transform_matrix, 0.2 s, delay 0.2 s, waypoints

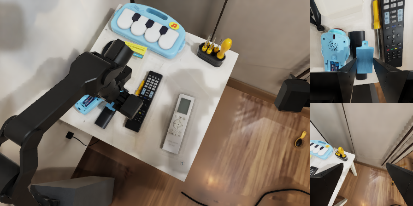R 352 -318 300, 78 -3 -63, -3 -100 1, 86. L 344 141 65, 2 -2 -100, -49 -87 0, 31. Camera 154 0 762, 26 2 -96, 8 -100 0
right matrix: 0.625 -0.029 0.780 0.352 -0.013 -1.000 -0.026 -0.318 0.780 0.006 -0.626 0.300; gripper: 0.086
left matrix: 0.870 -0.492 0.022 0.344 -0.491 -0.871 -0.018 0.141 0.028 0.005 -1.000 0.065; gripper: 0.031

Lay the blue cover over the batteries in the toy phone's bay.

right matrix: 0.624 -0.029 0.781 0.352 -0.013 -1.000 -0.026 -0.318 0.782 0.006 -0.624 0.300
left matrix: 0.786 -0.618 0.026 0.348 -0.618 -0.786 -0.016 0.221 0.030 -0.004 -1.000 0.056; gripper: 0.029
